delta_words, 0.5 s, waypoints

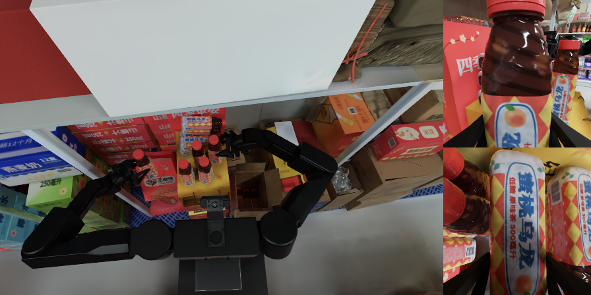R -33 967 491, -85 53 -2, 2 -1 -100, 56. L -347 964 415, 86 -10 50, 50 -1 -87, 54. Camera 1699, -2 89 46, 100 2 0

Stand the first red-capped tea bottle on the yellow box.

R right 2 down 23 near 1 tipleft 1 close 40 L right 58 down 10 away 33 tipaway 1 cw 14 close 40
